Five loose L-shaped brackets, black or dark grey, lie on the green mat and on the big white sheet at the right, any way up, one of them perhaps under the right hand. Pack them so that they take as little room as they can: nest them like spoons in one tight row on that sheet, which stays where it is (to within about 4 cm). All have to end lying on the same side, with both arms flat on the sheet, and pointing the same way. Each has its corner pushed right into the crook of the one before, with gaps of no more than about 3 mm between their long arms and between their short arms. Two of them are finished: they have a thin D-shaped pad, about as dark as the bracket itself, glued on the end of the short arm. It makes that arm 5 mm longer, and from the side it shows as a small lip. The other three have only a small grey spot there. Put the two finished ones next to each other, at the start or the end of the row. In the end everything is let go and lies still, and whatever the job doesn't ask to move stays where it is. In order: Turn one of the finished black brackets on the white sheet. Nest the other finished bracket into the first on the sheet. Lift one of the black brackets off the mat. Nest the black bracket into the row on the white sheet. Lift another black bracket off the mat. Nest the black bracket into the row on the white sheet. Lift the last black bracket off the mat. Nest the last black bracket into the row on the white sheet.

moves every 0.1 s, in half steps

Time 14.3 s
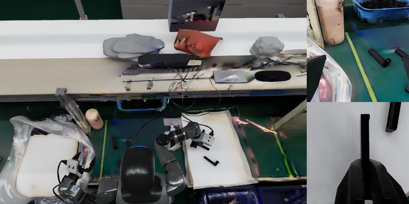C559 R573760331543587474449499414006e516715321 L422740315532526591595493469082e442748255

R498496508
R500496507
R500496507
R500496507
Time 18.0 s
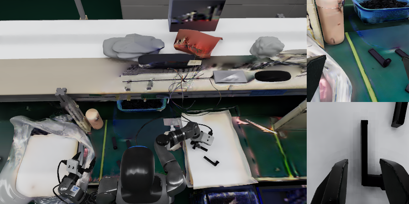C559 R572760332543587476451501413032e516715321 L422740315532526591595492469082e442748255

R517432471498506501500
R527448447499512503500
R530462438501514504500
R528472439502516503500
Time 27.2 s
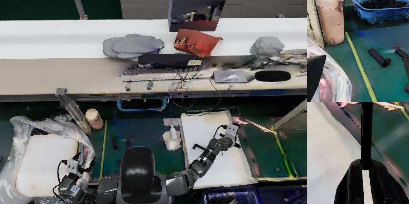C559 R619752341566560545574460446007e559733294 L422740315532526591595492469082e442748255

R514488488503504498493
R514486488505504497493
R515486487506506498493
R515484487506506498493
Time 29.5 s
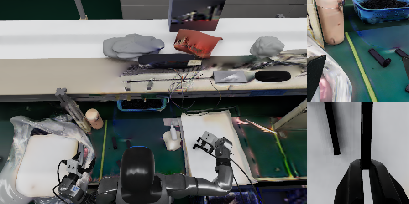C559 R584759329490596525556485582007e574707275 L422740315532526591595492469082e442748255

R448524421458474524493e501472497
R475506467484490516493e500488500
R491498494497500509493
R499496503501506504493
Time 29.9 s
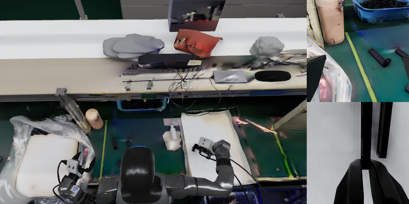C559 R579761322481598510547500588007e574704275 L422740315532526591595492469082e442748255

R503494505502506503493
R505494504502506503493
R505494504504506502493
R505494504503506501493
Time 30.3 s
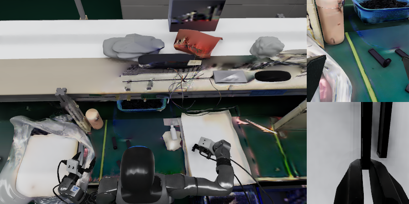C559 R579761322480597510549501587007e574703275 L422740315532526591595492469082e442748255

R503496505
R501496504
hold
hold
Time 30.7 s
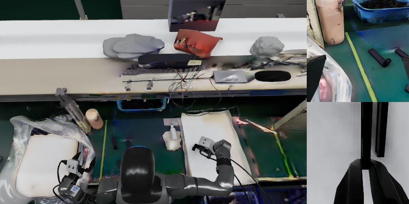C559 R579760322480597511550500587007e574704275 L422740315532526591595492469082e442748255

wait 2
R511510495
R523520491
R533528487
R535532483497500499493
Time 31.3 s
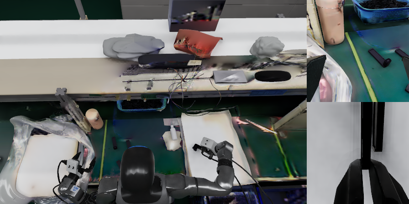C559 R583763322479597513551499586007e574706275 L422740315532526591595492469082e442748255

R526532489
R520530494
R513522494
R507518495
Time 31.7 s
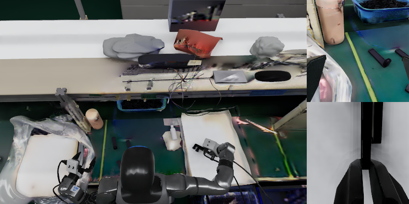C559 R585767322479597514551499586007e573709277 L422740315532526591595492469082e442748255

R503516501
R500510507
R502504506
R501504504
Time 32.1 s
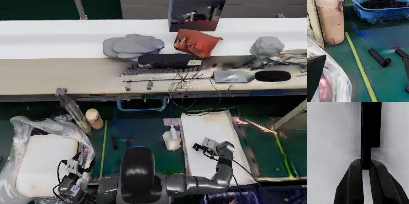C559 R585767324479597514550499586007e573711278 L422740315532526591595492469082e442748255

R499506503
R499510503
R499512503
R500510500
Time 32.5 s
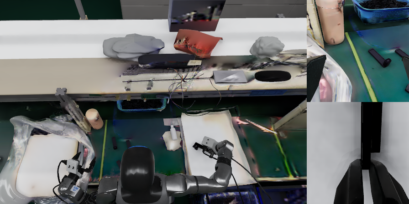C559 R585768325479597513551499586007e573712280 L422740315532526591595492469082e442748255

R501506497
R499504496
R499504496
R501504494
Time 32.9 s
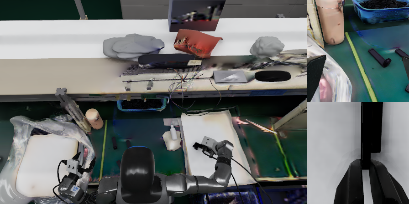C559 R585768325479597513551499586007e573712280 L422740315532526591595492469082e442748255

R501504494
R501504494
R501504497
R502504496
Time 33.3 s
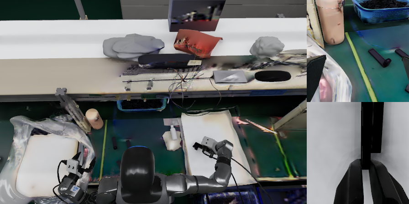C559 R585768325479597513550499587007e573712280 L422740315532526591595492469082e442748255

R502504496
R501504497
R501502497
R501502497500502500526
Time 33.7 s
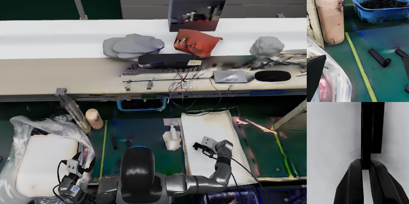C559 R585769325480597512550500587010e573712280 L422740315532526591595492469082e442748255

R501502497500502500526
R500492500500502500519
R503480508
R505458507
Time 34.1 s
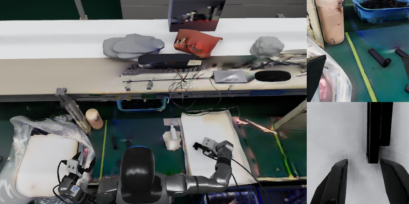C559 R586768323481598510551501586032e573711279 L422740315532526591595492469082e442748255

R502438506
R497422509505498504500
R492416510505498504500
R491440511506498505500e499454498
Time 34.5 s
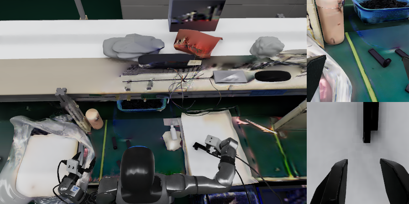C559 R588757322482598509551501586032e574704278 L422740315532526591595492469082e442748255

R489468512506500505500e498472501
R489490512506500505500
R495496506
R495494506
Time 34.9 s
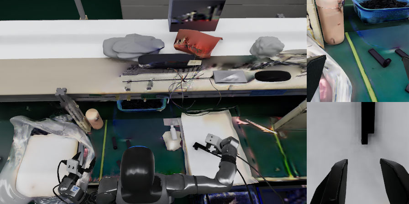C559 R587755323481598511551501586032e574701278 L422740315532526591595492469082e442748255

R496494505
R496496505
R498496504
R499496503
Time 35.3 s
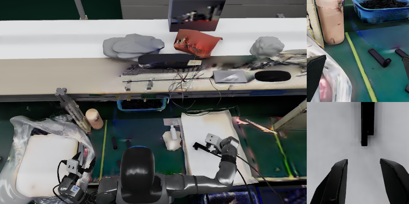C559 R586754324480597511551501586032e574701278 L422740315532526591595492469082e442748255

hold
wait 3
L502500503e498500501
L508496509501506502500e496500505
L520492518505514504500e492502513
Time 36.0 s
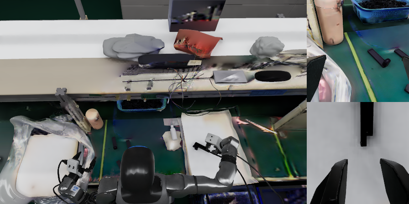C559 R586754324480597512551500586032e574701278 L423740316534526591594493467082e441748255

L532488529507522507500e486502519
L542486537508528512500e484502523
L553482541509534513500e479500529
L565480545511540516500e476500536
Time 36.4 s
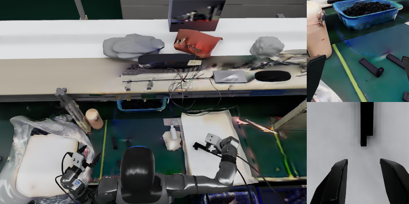C559 R586754324480597512551500586032e574701278 L431737322548523585587500451082e438748260

L575478545512546518500e475498541
L586476543515550521500e474496547
L594476537515554526500e472492551
L600478528515558529500e473488553
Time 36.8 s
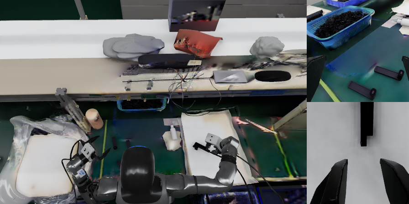C559 R586754324480597512551500586032e574701278 L445732330569524569567517428082e434747268

L603480519517560532500e473484555
L603486509517560535500e473480555
L604492499518560536500e474476557
L600498490517562539500e474470557
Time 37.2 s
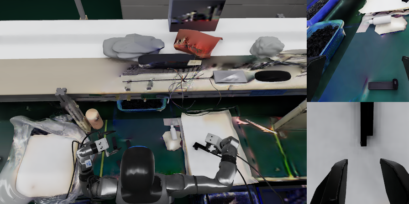C559 R586754324480597512551500586032e574701278 L463729331583534543531536412082e428743278

L592506483517560542500e475466556
L582516475515560543500e477460555
L571526468513556544500e480458548
L557534463512554545500e482456544
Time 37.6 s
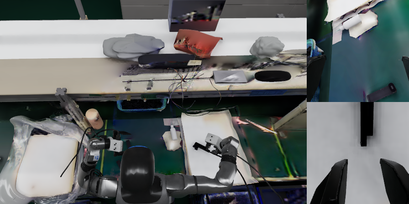C559 R586754324480597512551500586032e574701278 L477731326583554517487547412082e424736287

L542540462510550546500e482452541
L527544462510548546500e483450536
L513546462507544546500e484450530
L499548464505540545500e488450525
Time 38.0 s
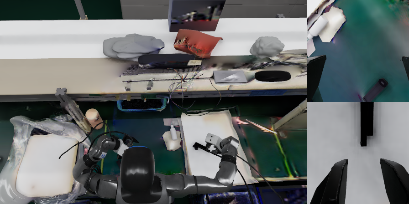C559 R586754324480597512551500586032e574701278 L481739319566575498450542424082e421727293

L489548466502534542500e489452520
L478546469500530542500e489454512
L471542472499526537500e490454510
L466538475498522536500e491456504
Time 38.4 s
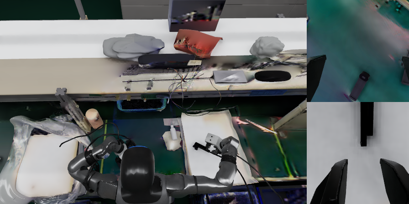C559 R586754324480597512551500586032e574701278 L477747313543589487428525435082e419719296

L462534477497518531500e491460501
L462528480496516529500e493464500
L461524483497512527500e493466497
L464518486496510522500e495470496
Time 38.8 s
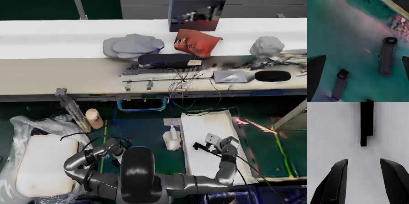C559 R586754324480597512551500586032e574701278 L470752309525595480419509442082e417713296

L465516488496508519500e495474493
L472512490497506514500e495480493
L477508494498504511500e497484495
L484504499500502507500e498488497
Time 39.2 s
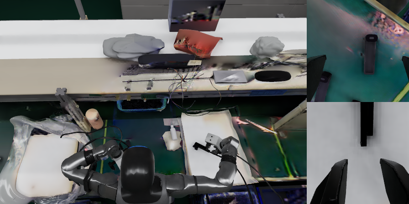C559 R586754324480597512551500586032e574701278 L465755305516596475417499444082e416709294

L491500504e499490498
L496498508e500494500
L500496510
L501496509
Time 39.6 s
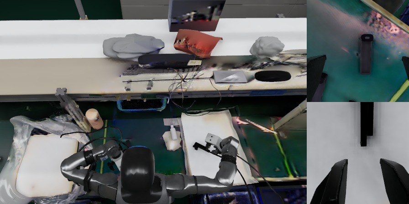C559 R586754324480597512551500586032e574701278 L464755305515596474417498445082e416708294

L501496509
L501496512
L500496510
L500498507
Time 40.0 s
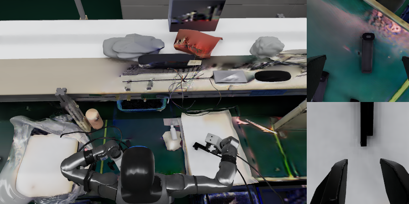C559 R586754324480597512551500586032e574701278 L464755305515596476416499445082e416708294

L501498504
hold
hold
hold
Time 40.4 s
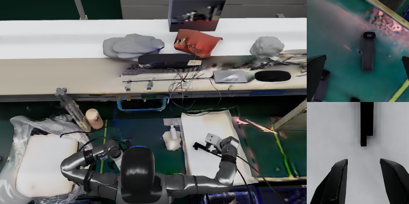C559 R586754324480597512551500586032e574701278 L464755306515596476417499445082e416708294

hold
hold
L499512496501500502464
L498524494501500502464
L498534489498500501477
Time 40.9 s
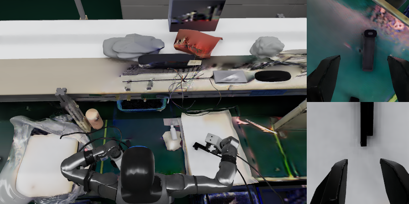C559 R586754324480597512551500586032e574701278 L464757306515596478417500444048e416709294

L500536486497500499495
L500534486
L500534486
L500532486
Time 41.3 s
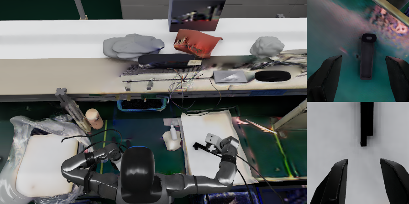C559 R586754324480597512551500586032e574701278 L464762305515596478418500443046e416711293

L501524487
L500522490e502500503
L500522490e502500503
L499524488
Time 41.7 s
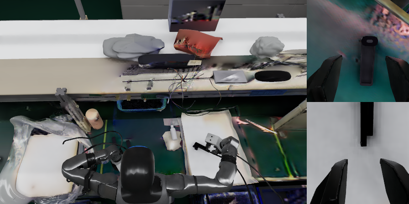C559 R586754324480597512551500586032e574701278 L464766304515597478418500443046e416711293

L498524487
L499520488
L499518488
L501516487
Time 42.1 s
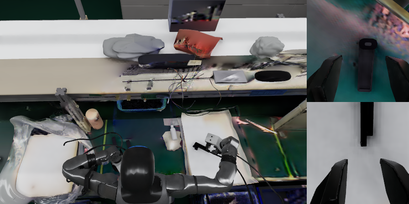C559 R586754324480597512551500586032e574701278 L464769304515596478418500443046e416713293

L501516487
L500514490
L500514490497500499500
L500514490
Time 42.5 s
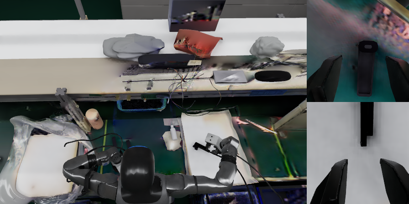C559 R586754324480597512551500586032e574701278 L464771303515597479418500443046e416714293

L499514488
L499512488
L501512487
L501512487
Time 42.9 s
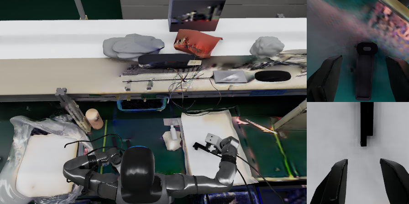C559 R586754324480597512551500586032e574701278 L463773303515597479418500443046e417714293

L501514487
L501514487
L502512489496500501500
L502508489
